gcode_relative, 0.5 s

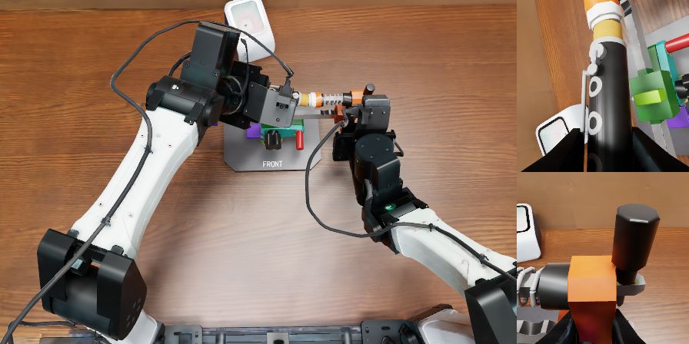R 407 -145 151, 94 1 -34, 1 -100 0, 21. L 421 27 208, 44 -51 -74, -76 22 -60, 31. Camera 49 44 896, 31 -1 -95, -2 -100 0

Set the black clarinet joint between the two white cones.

T1 G91 G1 X-0.8 Y6.0 Z-0.2 A0.1 B-0.1 C1.8 S0.0
T2 G91 G1 X-3.8 Y-15.7 Z-1.0 A-4.0 B0.3 C-1.5 S0.0
